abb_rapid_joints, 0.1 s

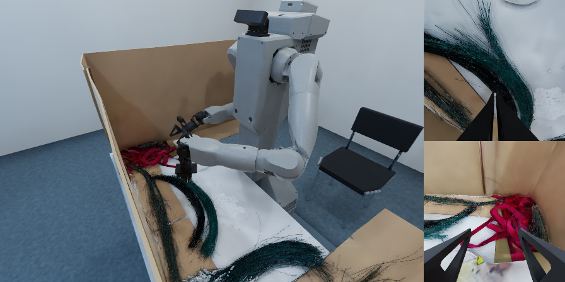R joints 31 -3 -2 125 -4 -26 1, 444 -246 133, 93 1 -37, 1 -100 0, 89. L joints 43 33 -67 -93 -35 21 86, 527 50 70, -2 -3 -100, -84 54 0, 4. Camera 850 728 821, -47 -68 -56, -82 57 0
T_ROB_R: MoveAbsJ [31.0,-3.4,-2.4,124.7,-4.0,-25.8,1.3], vmax, fine, tool0;
T_ROB_R: g_MoveTo 89.0;
T_ROB_L: MoveAbsJ [43.4,33.0,-66.6,-93.0,-34.9,21.5,85.8], vmax, fine, tool0;
T_ROB_L: g_MoveTo 3.9;

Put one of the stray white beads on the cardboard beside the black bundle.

T_ROB_R: g_MoveTo 88.8;
T_ROB_L: MoveAbsJ [48.9,26.8,-68.2,-80.6,-32.3,16.3,83.8], vmax, fine, tool0;
T_ROB_L: g_MoveTo 0.0;
